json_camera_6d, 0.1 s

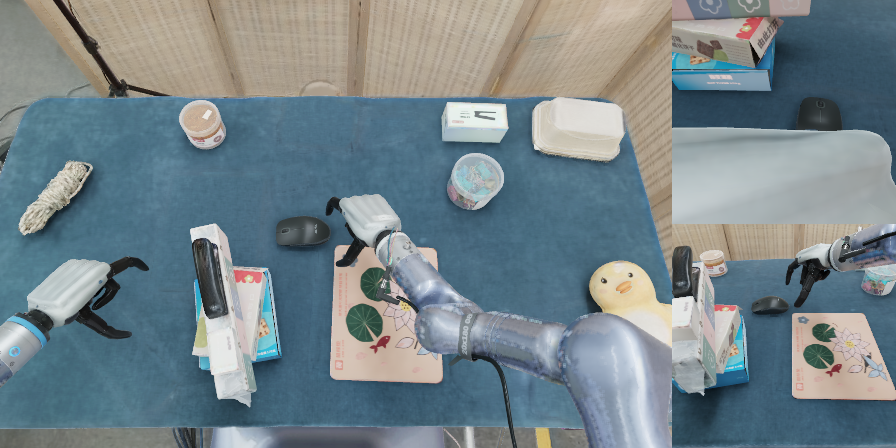R 1 25 800, -75 37 55, -20 -91 36, 90, tips -33 73 135, -42 147 146, -43 71 94, -50 77 71, -59 81 52. L -338 129 723, 55 36 75, 9 -92 38, 99, tips -12 67 141, -5 153 151, 13 75 101, 26 80 83, 41 83 71. Camera 836, -1 -36 -93
{"right": {"position": [0.001, 0.025, 0.800], "rotation": [-0.636, -0.158, -0.756, -0.196, -0.914, 0.356], "gripper": 0.090, "thumb": [-0.033, 0.073, 0.135], "index": [-0.042, 0.147, 0.146], "middle": [-0.043, 0.071, 0.094], "ring": [-0.050, 0.077, 0.071], "little": [-0.059, 0.081, 0.052]}, "left": {"position": [-0.338, 0.129, 0.723], "rotation": [-0.834, 0.143, 0.534, 0.086, -0.920, 0.382], "gripper": 0.099, "thumb": [-0.012, 0.067, 0.141], "index": [-0.005, 0.153, 0.151], "middle": [0.013, 0.075, 0.101], "ring": [0.026, 0.080, 0.083], "little": [0.041, 0.083, 0.071]}}

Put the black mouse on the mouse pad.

{"right": {"position": [-0.011, 0.020, 0.805], "rotation": [-0.681, -0.135, -0.719, -0.196, -0.913, 0.357], "gripper": 0.087, "thumb": [-0.033, 0.073, 0.135], "index": [-0.042, 0.147, 0.146], "middle": [-0.043, 0.071, 0.094], "ring": [-0.050, 0.077, 0.071], "little": [-0.059, 0.081, 0.052]}, "left": {"position": [-0.339, 0.129, 0.723], "rotation": [-0.834, 0.144, 0.533, 0.085, -0.920, 0.382], "gripper": 0.104, "thumb": [-0.012, 0.068, 0.141], "index": [-0.005, 0.152, 0.151], "middle": [0.013, 0.075, 0.101], "ring": [0.026, 0.080, 0.083], "little": [0.041, 0.083, 0.071]}}
